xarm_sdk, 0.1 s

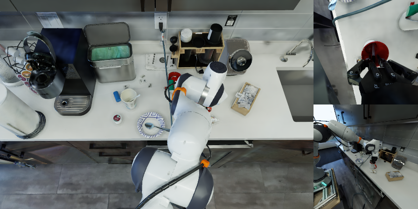R 628 -269 95, -1 0 -100, 100 -4 -1, 27. Camera 143 -49 1061, 45 2 -89, 3 -100 0
arm.set_servo_cartesian([627.7, -268.7, 94.8, -179.7, -0.1, 87.6])
arm.set_gripper_position(257)

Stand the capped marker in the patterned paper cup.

arm.set_servo_cartesian([626.8, -268.0, 95.8, -179.7, -0.2, 88.1])
